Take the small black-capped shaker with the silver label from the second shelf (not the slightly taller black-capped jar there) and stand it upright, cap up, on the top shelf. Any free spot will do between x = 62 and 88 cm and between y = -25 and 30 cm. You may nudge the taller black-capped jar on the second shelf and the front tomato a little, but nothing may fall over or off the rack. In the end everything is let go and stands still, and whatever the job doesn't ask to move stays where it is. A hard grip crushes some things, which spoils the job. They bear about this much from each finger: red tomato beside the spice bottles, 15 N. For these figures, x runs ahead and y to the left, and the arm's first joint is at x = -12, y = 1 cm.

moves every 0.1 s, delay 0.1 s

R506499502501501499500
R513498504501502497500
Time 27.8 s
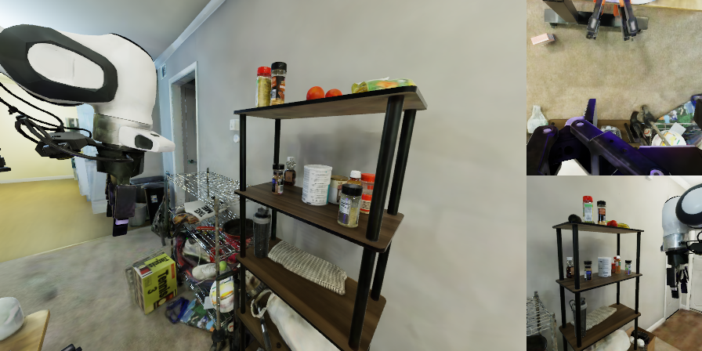C512 R425549333482598493429493570087e362454249

R532495509503504493500
R549492513505507489500
R570488517506510486500
R582485521507512483500
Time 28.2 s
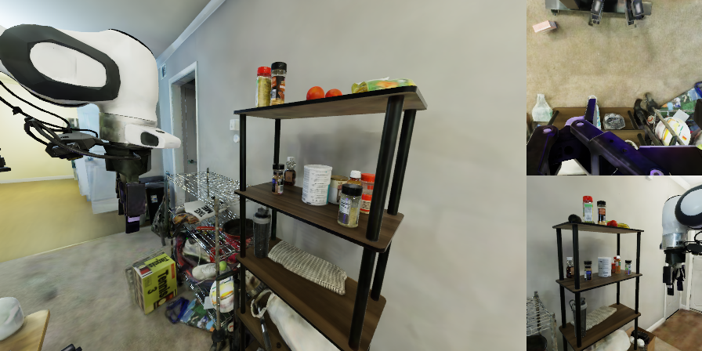C512 R435548337491600499431495572087e363453251

R590484523507513482500
R592484524507513482500
R593484525507514482500
R594485526507514482500
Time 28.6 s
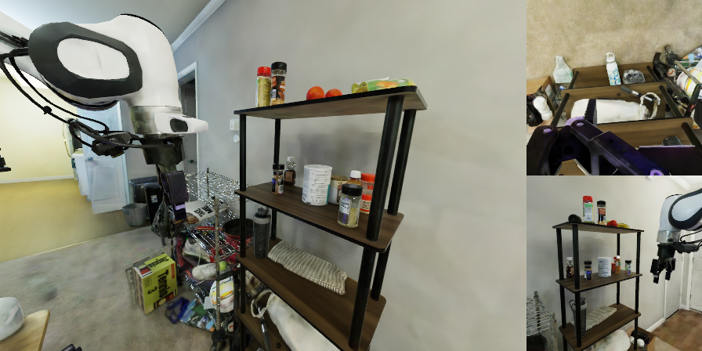C512 R460543343510599508440500580087e368451259

R594485526507514481500
R594485526507514481500
R594485527507513481500
R594484528508513481500
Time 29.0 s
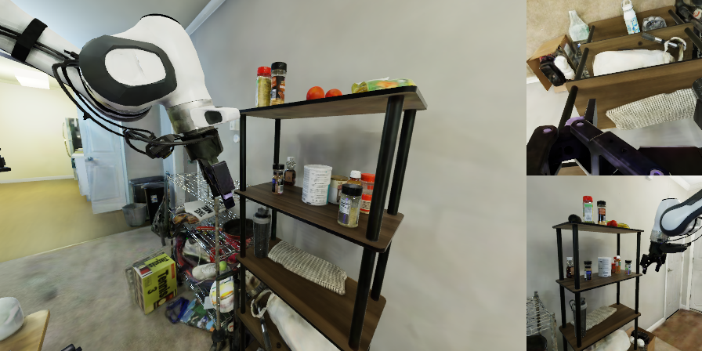C512 R486539350531594514451503587087e377449268

R594485528508513481500
R594486528508513482500
R595487529509513482500
R596488529509513482500
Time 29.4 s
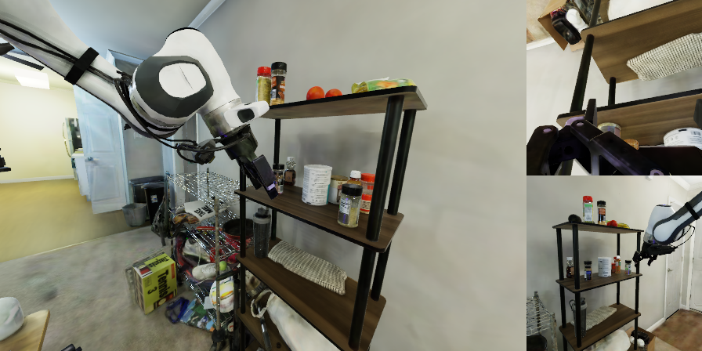C512 R512535356550585516463504593087e390449278

R597489529510513481500
R597490530510513481500
R589492528508510486500
R581494525506506491500
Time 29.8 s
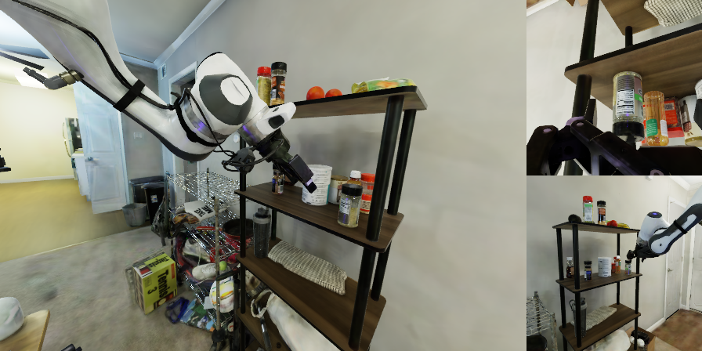C512 R537533362567573515476502597087e406453286

R565494520504503495500
R551493516503501497500
R533494511502501497500
R520494507
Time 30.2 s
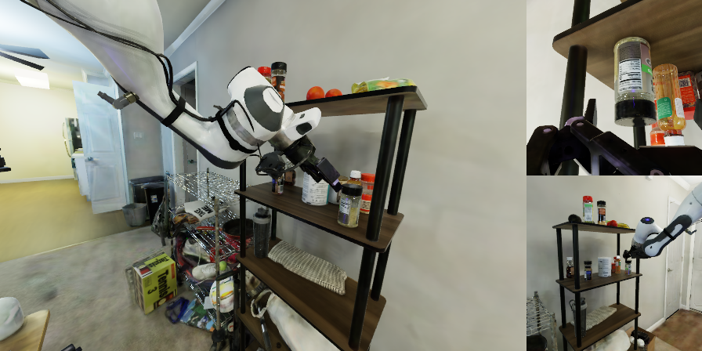C512 R551533367569570515478500598087e417458291

R511494504
R508494502
R506494502
R505496501
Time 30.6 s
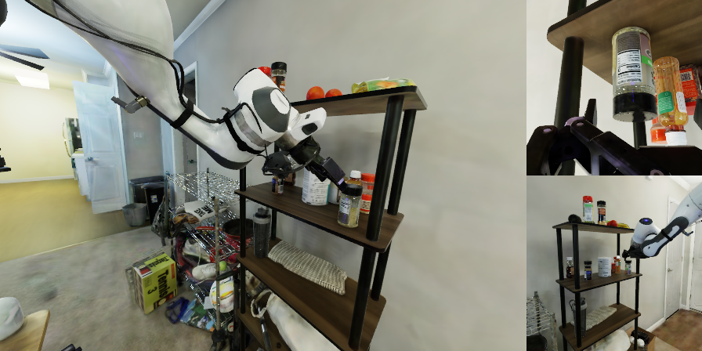C512 R553532368570570516478500598087e419459292

R504498500
R502500499
hold
hold
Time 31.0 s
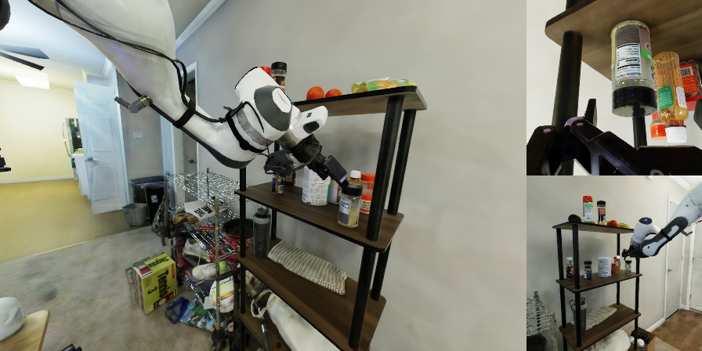C512 R554531368570569516479500598087e420460292

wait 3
R509511501500501500500
R519522502500503500500
R525529504500504501500
R531534506500503500500
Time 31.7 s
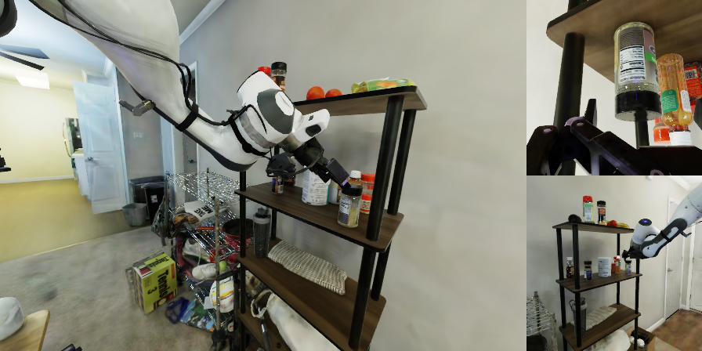C512 R557535367570570514480501598087e423462293

R532532509
R530527511
R527521512
R521514511
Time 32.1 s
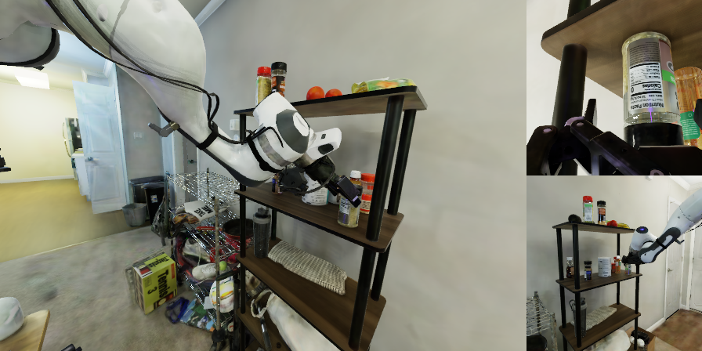C512 R565545368570571512481502598087e430468296

R514507510
R508502508
R504499507
R502497506
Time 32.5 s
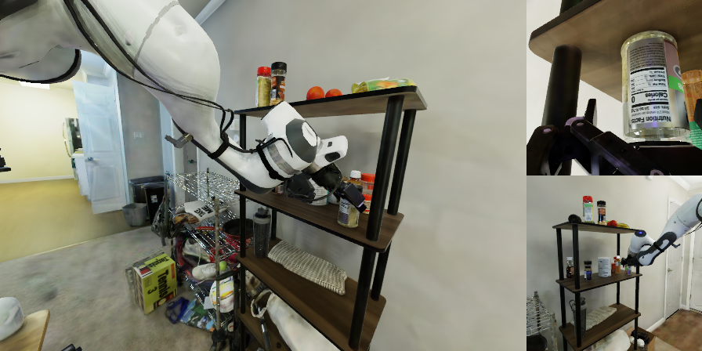C512 R569547369570570512482501598087e433471298

R501498505502500499460
R500499504502500500460
R500500502501500500460
R500501501501500500460
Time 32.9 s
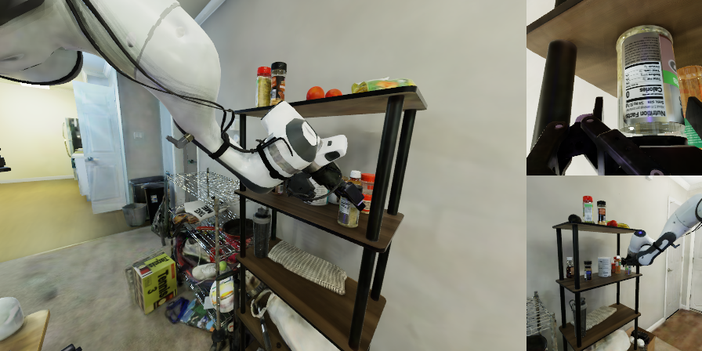C512 R569546370571569513481501598067e433471298

R500501500501501500460
R499501500500501501460
R499501500500500501460
R499501500500500501460
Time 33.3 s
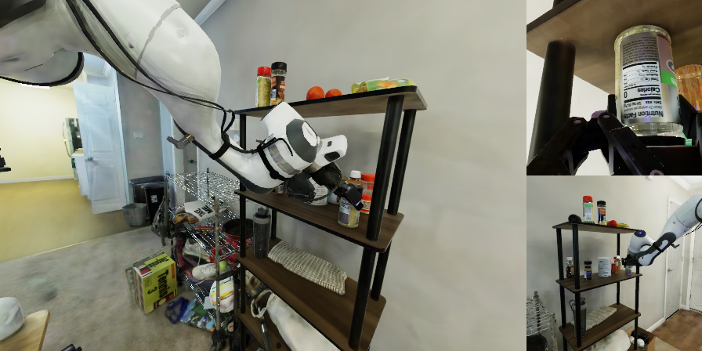C512 R569546370571569513482500598055e433472298

R499501500500500501460
hold
hold
hold
hold
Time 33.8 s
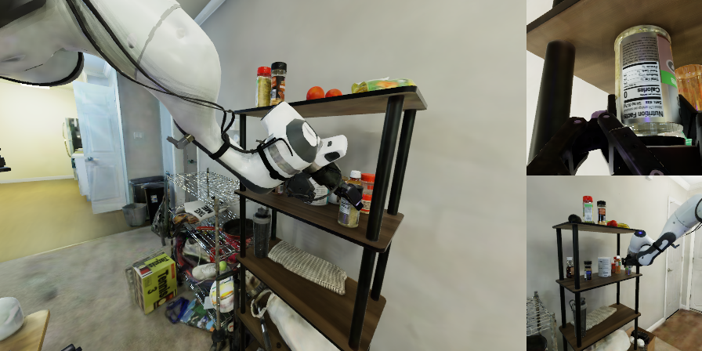C512 R569546370571569513482499598055e433472298

R499488500
R499476500
R499476499
R500479497
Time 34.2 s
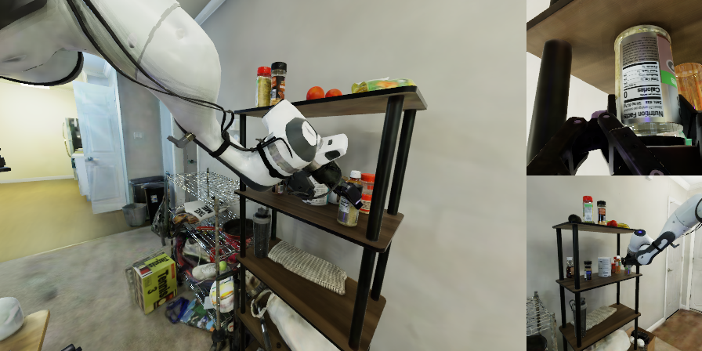C512 R569544371570570514482498598055e433471298

R499484495
R498489494
R498491494
R497491495
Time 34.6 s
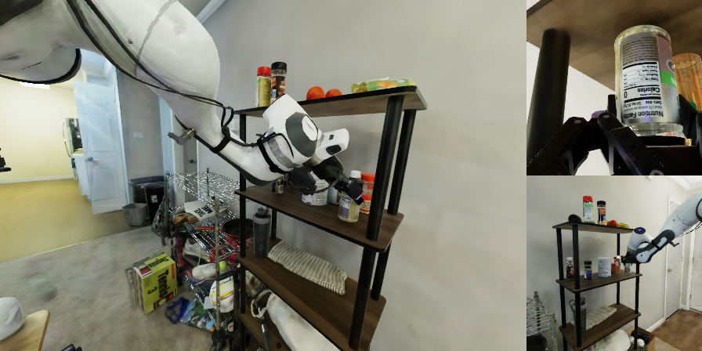C512 R569543371570570514482499598055e433471298

R497491495
R497493496
R497497497
R497501498
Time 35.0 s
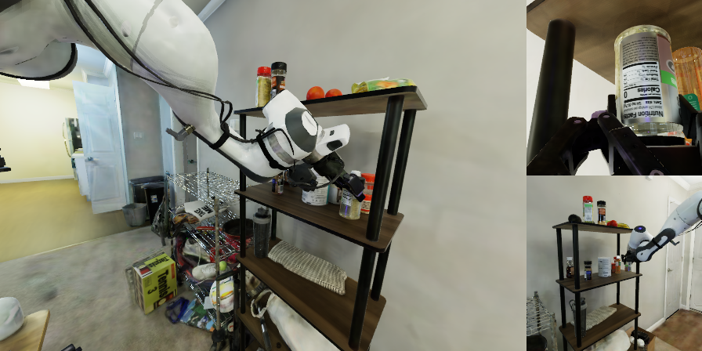C512 R569540370571569513482500598055e432470297

R497503499
R498503499
R499501500
R499500500
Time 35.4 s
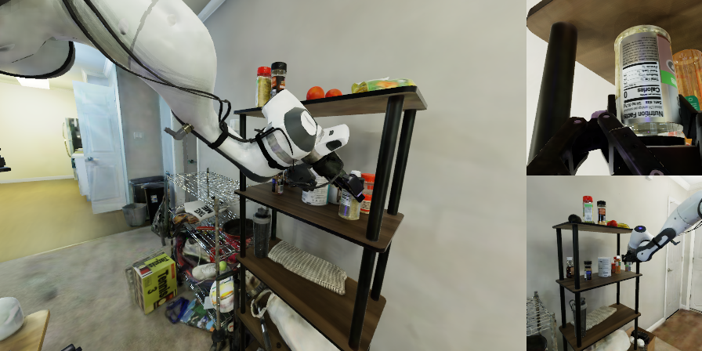C512 R569541370570570513482500598055e432470297

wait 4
R495496500
R489492499
R471482495
R455472492
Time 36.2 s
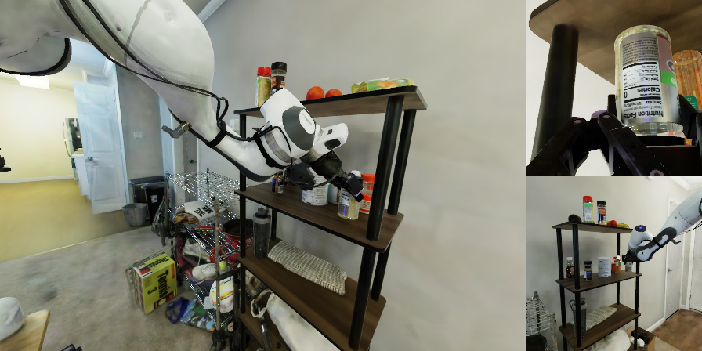C512 R567539370570570513481500598055e428467296

R439463489500499499490
R428457486501497499490
R428455484501496500490
R432456482501495500490
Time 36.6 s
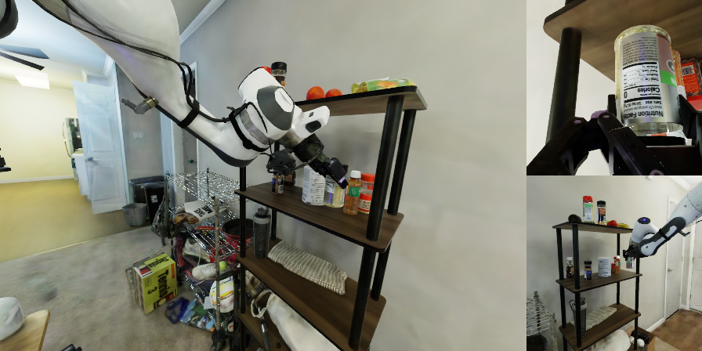C512 R551527368570569516478500598055e416458291

R440455483500494500490
R447454483500493500490
R456450485500493500490
R462447486499493500490
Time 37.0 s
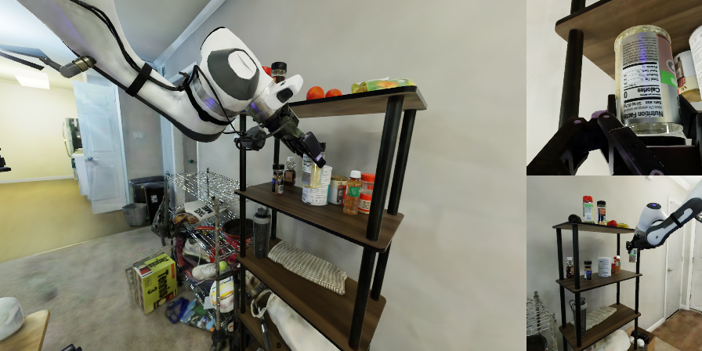C512 R535513364569569521472499596055e399451283

R470443488499494500490
R475440490499494501490
R484436492499493501490
R491432493499493501490
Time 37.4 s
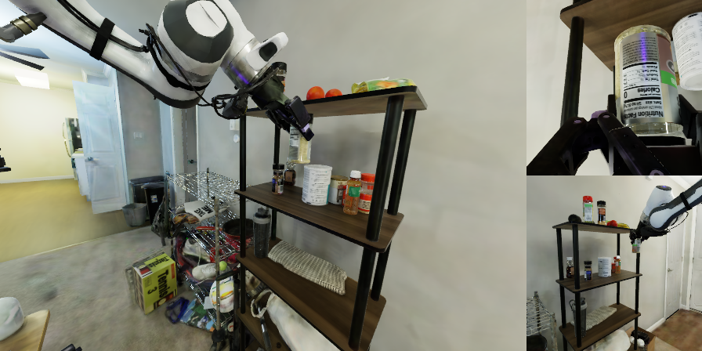C512 R525496361567569525465500594055e388448277

R500423495500492500490
R507417498500492500490
R512418501500491500490
R516421504500492500490
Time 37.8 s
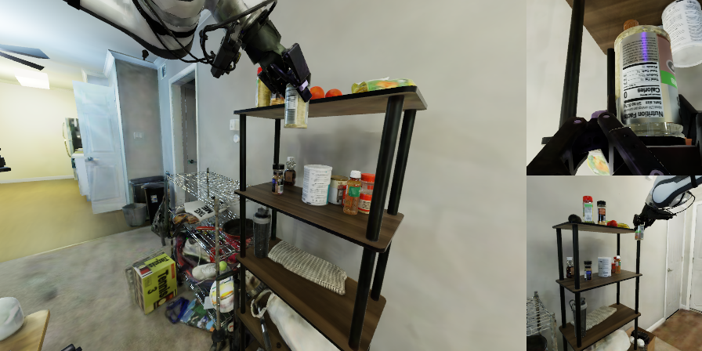C512 R523473358565569530458500591055e384448273

R522431510500493500490
R528440516500493500490
R537453525499494501490
R544462531499494501490
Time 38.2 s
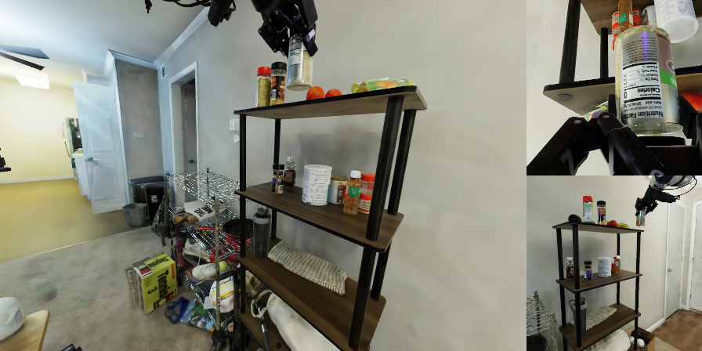C512 R525454358563569535451500587055e389449275

R552473538499495500490
R557481544500495500490
R562491550500496500490
R565498554500497499490
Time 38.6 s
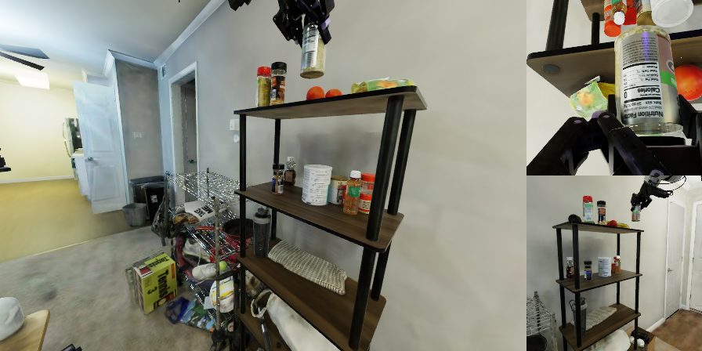C512 R535449367560570539447499585055e402452284

R560508549
R553517543
R539519532
R527518522
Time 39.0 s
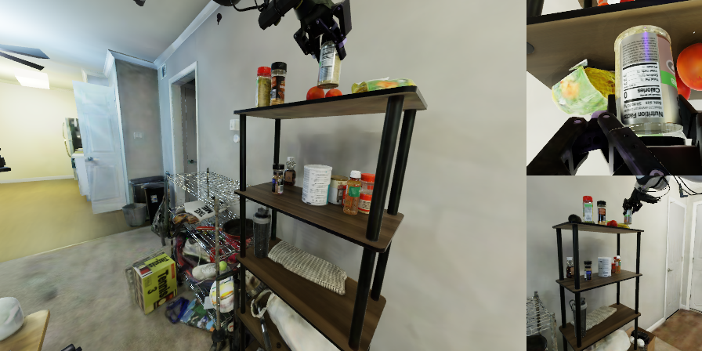C512 R548454378559570539445499584055e416458294

R517513515
R512511510
R510510508
R508513506
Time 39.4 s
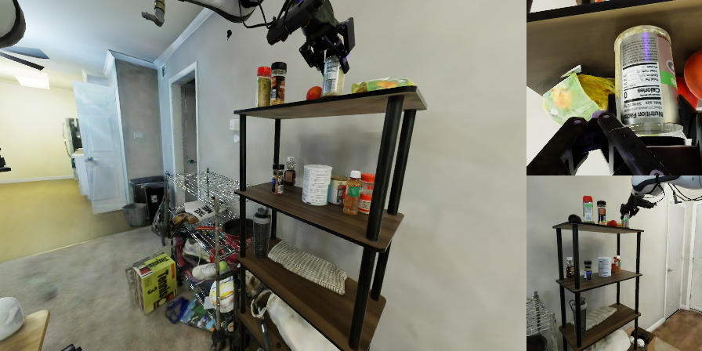C512 R551458380559570539445499584055e419461296

R507510505
R505508504
R503508503
R503508503
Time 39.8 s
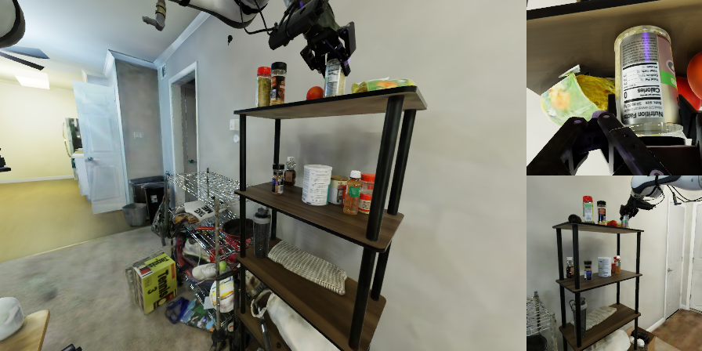C512 R552459381560569540445499584055e419461296

R503508503
R503507503
R503508502
R502508502
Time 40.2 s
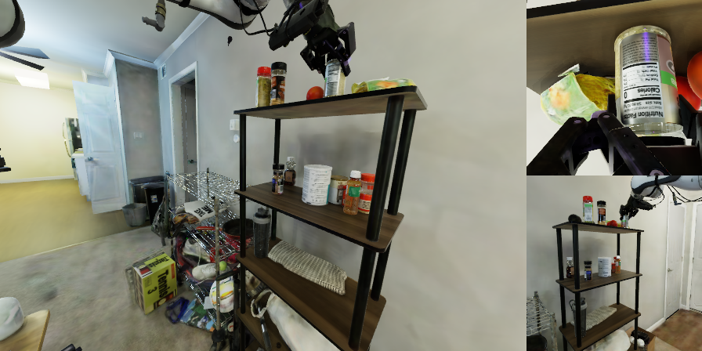C512 R552459381561569540445500584055e419461296

R502508501
R501505500499500501532
R499502499499500502532
R499502499499500502532
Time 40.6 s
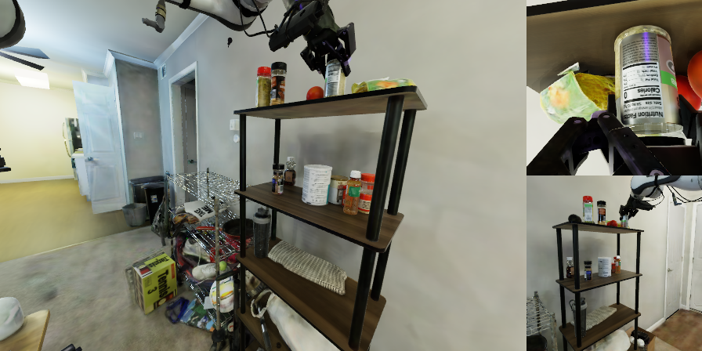C512 R552460382561569540445500584061e419461296

R499500499499500501525
R495491497500500501517
R491485494500500500509
R479471486
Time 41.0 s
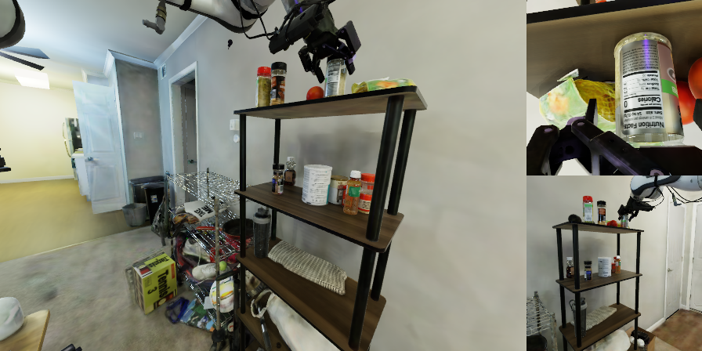C512 R552460381560569540445500584087e418460296

R467459478
R458450471
R452447468
R460457472
